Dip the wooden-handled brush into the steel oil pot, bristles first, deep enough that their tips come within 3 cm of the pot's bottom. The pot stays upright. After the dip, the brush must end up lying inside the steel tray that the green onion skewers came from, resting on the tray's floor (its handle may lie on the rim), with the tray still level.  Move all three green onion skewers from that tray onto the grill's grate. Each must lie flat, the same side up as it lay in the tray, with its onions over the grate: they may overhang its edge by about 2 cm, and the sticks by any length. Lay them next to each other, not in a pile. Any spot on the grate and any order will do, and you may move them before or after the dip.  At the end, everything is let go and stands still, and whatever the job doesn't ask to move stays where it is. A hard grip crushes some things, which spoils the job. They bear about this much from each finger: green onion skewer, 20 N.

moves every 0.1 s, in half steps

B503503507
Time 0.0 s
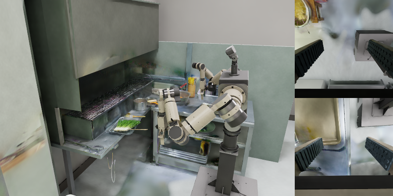C521 R638692754511599497457502410076e666654784 L528692554510599495540501592076e539653513 E500534

B507506512
B510509516
B513511519
B514512521
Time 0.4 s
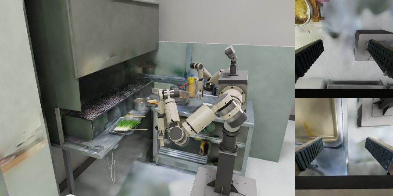C521 R632692752511599497459502409076e660654783 L527692550510599495538501593076e540653510 E500534

B514512522
B514512522
B513512522
B513512521
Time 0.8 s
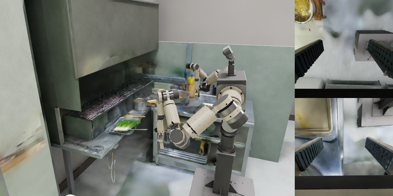C521 R623692749512599498463502407076e649654782 L526692543510599496534501594076e540653504 E500534

B513512521
B514512521
B514512521
B514512522
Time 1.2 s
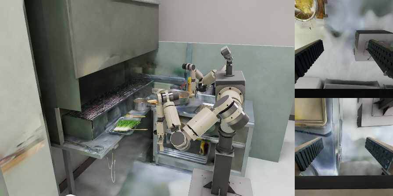C521 R613692746512599498466502406076e639654780 L525692537510599496530501595076e540653498 E500534

B514512522
B514512522
B514513522
B514513522
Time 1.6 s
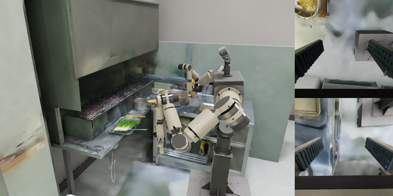C521 R604692743512599499470502405076e628654777 L524692530511599496527501596076e541653491 E500534

B514513521
B514512521
B514512521
B514512521
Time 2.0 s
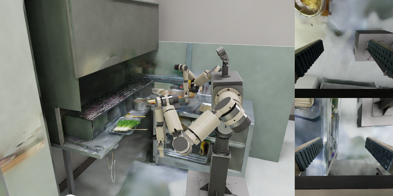C521 R595692739512599499474502404076e617654774 L523692523511599497523501597076e541653485 E500534

B513512522
B514512522
B513512522
B514512521
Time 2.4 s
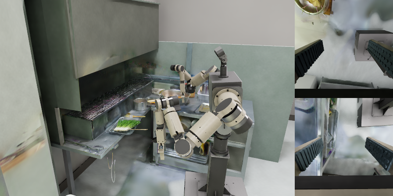C521 R586692734512599499477502403076e607654771 L523692516511599497519501598076e543653479 E500534

B514512521
B514512521
B514512521
B514512521
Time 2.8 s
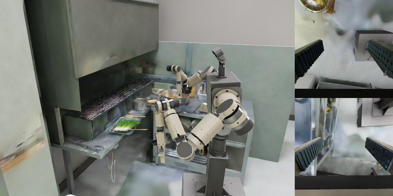C521 R577692730512599500481502402076e597654767 L522692509511599498515501599076e544653473 E500534

B514512522
B514511522
B514511522
B514511522
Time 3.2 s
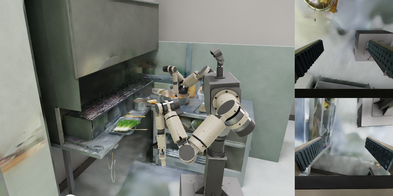C521 R569692725512599500485502401076e587654763 L523692502511599498511501599076e545653467 E500534

B514512521
B514512521
B514512521
B514512521
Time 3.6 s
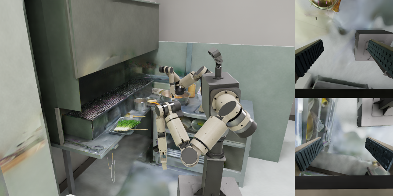C521 R560692720512599501489502401076e577654758 L523692495511599499507501600076e547653461 E500534

B514512521
B514512522
B514512522
B514512522
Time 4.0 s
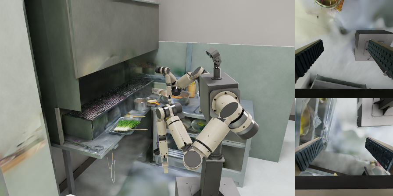C521 R552692714512599501493502400076e567654753 L524692488511599499503501600076e549653455 E500534

B514511521
B514511521
B514511521
B514512521
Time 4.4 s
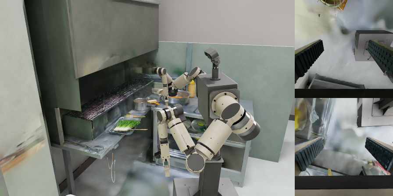C521 R544692708512599502497502400076e558654748 L525692481511599499500501600076e551653449 E500534

B514512522
B514512522
B514512522
B514511521
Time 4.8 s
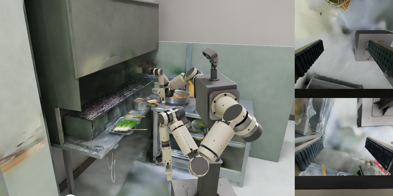C521 R536692702512599502501502400076e549654742 L526692474511599500496501600076e554653443 E500534

B514511521
B514511521
B514511521
B514512521
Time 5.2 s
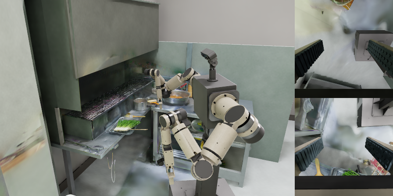C521 R529692696511599503505502400076e540654736 L527692468511599500492501600076e556653438 E500534

B514512522
B514512522
B514512522
B514511522
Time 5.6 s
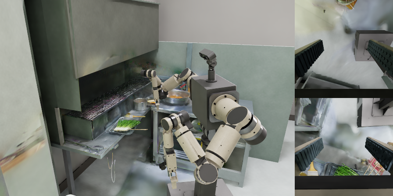C521 R522692689511599503509502400076e531654730 L529692461511599501488501599076e559653432 E500534

B514511522
B514511521
B514511521
B514511521
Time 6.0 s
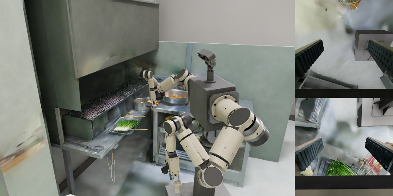C521 R515692682511599504512502401076e523654723 L531692454511599501484501599076e562653427 E500534

B511508515
B508506510
B505503506
hold
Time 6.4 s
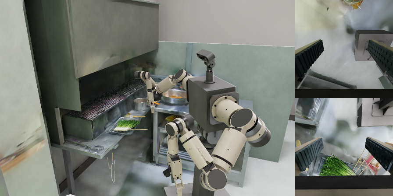C521 R511692677511599504515502401076e517654719 L533692451511599502481501598076e565653424 E500534

hold
hold
hold
E250556
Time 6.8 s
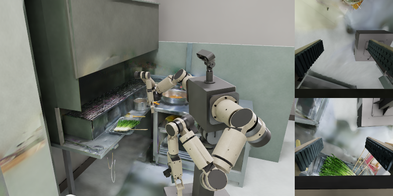C521 R511692677511599504515502401076e517654718 L533692450511599502481501598076e565653423 E494535

E250556
E293523
E363501
E435500
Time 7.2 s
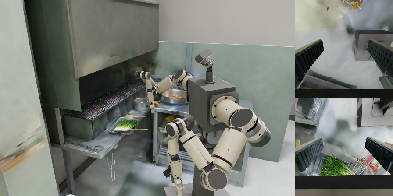C521 R511692677511599504515502401076e517654718 L533692450511599502481501598076e565653423 E453545

E484500
hold
hold
R500500500504548502460
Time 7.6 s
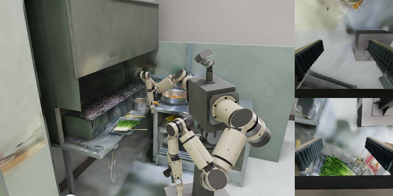C521 R511692677511599504507503400072e517654719 L533692450511599502481501598076e565653423 E450545

R500500500511594504460
R500500500512604506460e499488508
R499500498511604504469e501478520
R500500503513604503484
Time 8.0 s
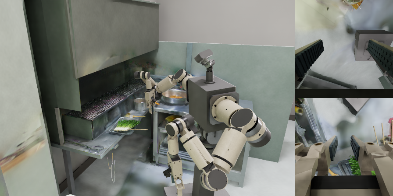C521 R511692677511599504433510426023e517653720 L533692450511599502481501598076e565653423 E450545

R501500502512604506493
R502500499512604506500e502486512
R500500497511604504500e501476520
R500498503513604503500
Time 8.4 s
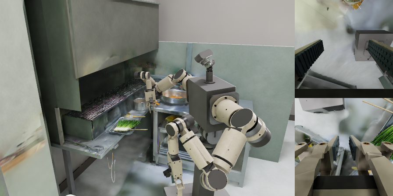C521 R511692677511599504401511500020e517651721 L533692450511599502481501598076e565653423 E450545

R500500503511604504500
R500500500512604506500e503484513
R500500500512604506500e501474517
R500500503514604504500
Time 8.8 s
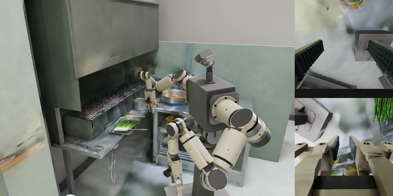C521 R511692677511599505432504573020e517649723 L533692450511599502481501598076e565653423 E450545

R500500500511604504500
R499500498511604504500e501480514
R500500500511604504500e502470519
R501498504507556502500
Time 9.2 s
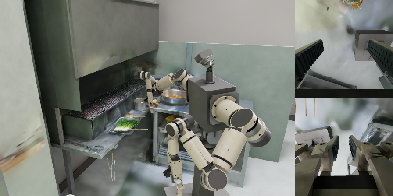C521 R511692677511599504499496600020e517646725 L533692450511599502481501598076e565653423 E450545

R500500500503510500500
hold
hold
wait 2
R493506495500502503500e499502498
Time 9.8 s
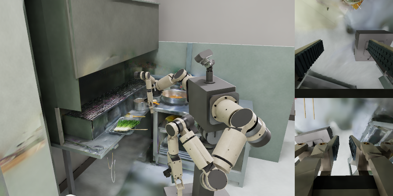C521 R510693676511599505502495600020e517646724 L533692450511599502481501598076e565653423 E450545

R472520479502508509500e490508485
R448540457504516515500e480514465
R428552440505520522500e474520449
R415556430505520529500e471522439
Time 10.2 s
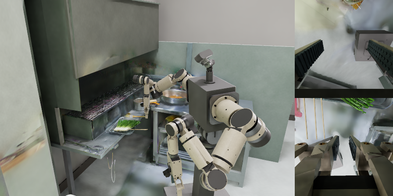C521 R497702667497600507516493599020e513649716 L533692450511599502481501598076e565653423 E450545

R410554421504518533500e472520433
R413546418502514534500e474516433
R424534425501508533500e479512440
R443520438499504527500e487510452
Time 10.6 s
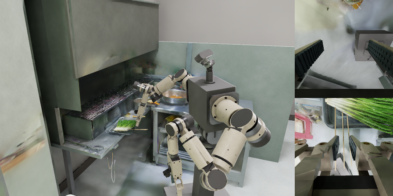C521 R479711650473596509527498596020e508652703 L533692450511599502481501598076e565653423 E450545

R466510461498502517500e492506471
R487504484499502506500e497502487
hold
hold
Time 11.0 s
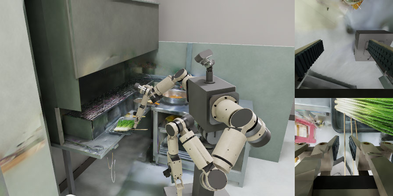C521 R476712647469595509528500596020e507654700 L533692450511599502481501598076e565653423 E450545

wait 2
R498514501e504508505
R495544504e510520510
R497550505e513524510
R499524506e508512507
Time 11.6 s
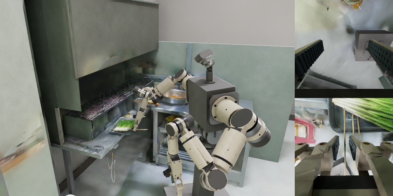C521 R476718648469595509528500596020e509656701 L533692450511599502481501598076e565653423 E450545

R501506502
hold
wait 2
R500500500500498500495
R500500500500498500495
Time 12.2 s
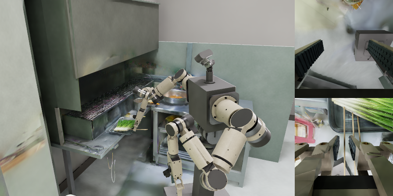C521 R476719648469595509527500596017e509657701 L533692450511599502481501598076e565653423 E450545

R501500502500500500491
R500500500500500500492
R500500500500500500493
R500500500500500500495
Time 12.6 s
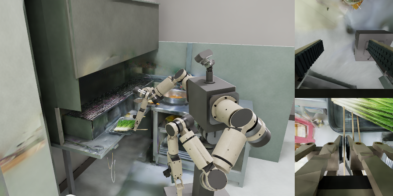C521 R476719648469595509527500596005e509657701 L533692450511599502481501598076e565653423 E450545

R500500500500500500495
hold
hold
hold
R500500500500500500505
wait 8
R501472502
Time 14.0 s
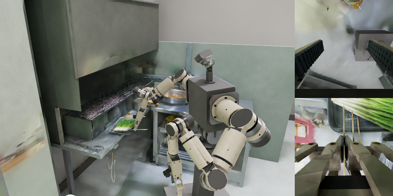C521 R476718648469595509527499596002e509656701 L533692450511599502481501598076e565653423 E450545

R504446502
R507426492503504503500
R510414484504506505500
R513404474503506507500
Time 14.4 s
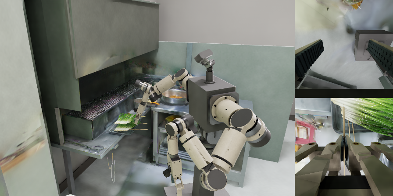C521 R478701646468594513531498595002e505648695 L532692450511599502481501598076e565653423 E450545

R515398470506506508500e475456428
R515396467505506506500e478448422
R516394466503508507500
R514408473505506506500
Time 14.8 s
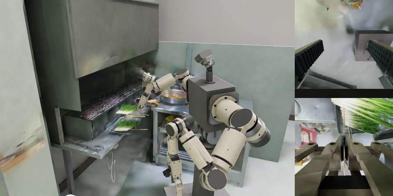C521 R482680640464591519536495593002e500637680 L532692450511599502481501598076e565653423 E450545

R513422474504504505500
R506458485e496454480
R501490494e498476501
R498498504
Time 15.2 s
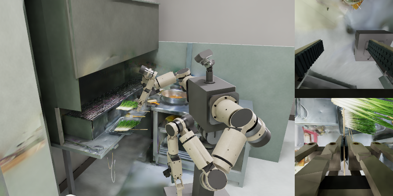C521 R483672638463591520537494593002e499629675 L533692450511599502481501598076e565653423 E450545

hold
hold
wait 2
R495500504e499498506
R479504519502502499500e499494524
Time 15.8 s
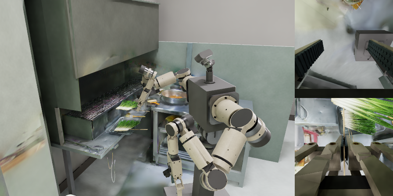C521 R482672639463591521537494593002e500628678 L533692450511599502481501598076e565653423 E450545

R460508543502502496500e499490550
R442508565503504495500e502484573
R424506587503506495500e508476589
R413502612502506496500e516472605
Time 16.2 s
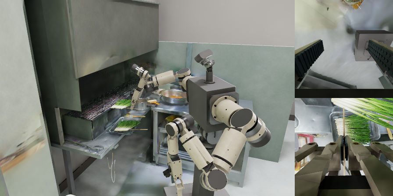C521 R467674654467592523539491592002e501624693 L533692450511599502481501598076e565653423 E450545

R409496635499508498500e526468615
R408488657500510503500e539464618
R413476676499510506500e552460615
R424466690499510508500e561460610
